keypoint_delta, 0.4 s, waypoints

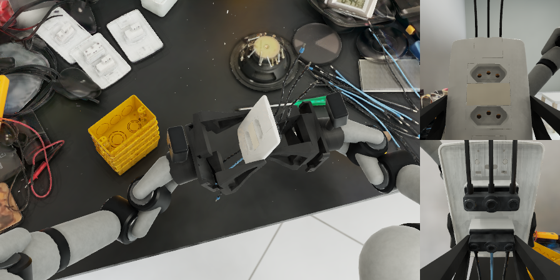R 85 891 395, -92 -31 -24, -25 -1 97, 41. L 64 871 389, 90 -37 21, 24 3 -97, 80. Camera 1136, 0 91 41, 100 0 0

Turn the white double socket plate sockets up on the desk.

R500500500505500480495500520 L502499500497499510503500488
